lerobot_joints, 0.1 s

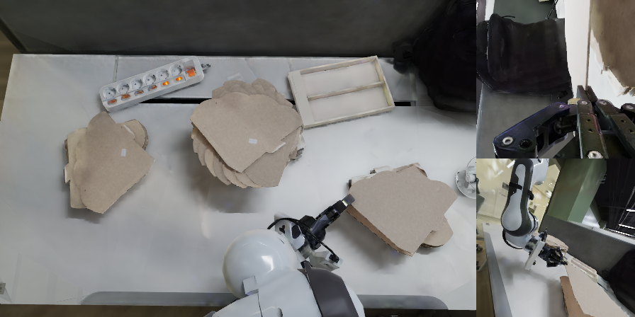R joints 37 33 -20 -146 -108 110 89, 481 -111 131, 61 -78 -15, -9 12 -99, 3. Camera 255 167 1193, 30 0 -95, 0 -100 0
{"j1.pos": 36.6, "j2.pos": 32.7, "j3.pos": -19.7, "j4.pos": -145.6, "j5.pos": -108.2, "j6.pos": 110.3, "j7.pos": 89.4, "grip.pos": 3}

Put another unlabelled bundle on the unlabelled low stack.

{"j1.pos": 35.1, "j2.pos": 39.6, "j3.pos": -19.2, "j4.pos": -142.3, "j5.pos": -109.4, "j6.pos": 110.9, "j7.pos": 93.5, "grip.pos": 0}
